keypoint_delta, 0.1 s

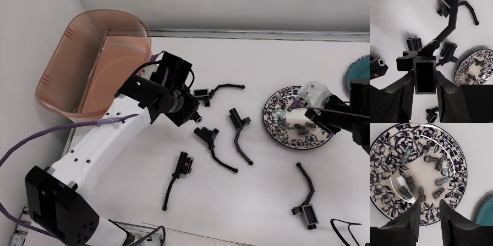R 238 770 355, -44 67 60, 58 -30 76, 25. L -105 691 355, 2 89 45, 73 -32 60, 28. Camera 876, -15 90 42, 99 16 0

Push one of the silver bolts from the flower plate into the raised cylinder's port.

R515509507458486460457501476 L500500500479509483520491516
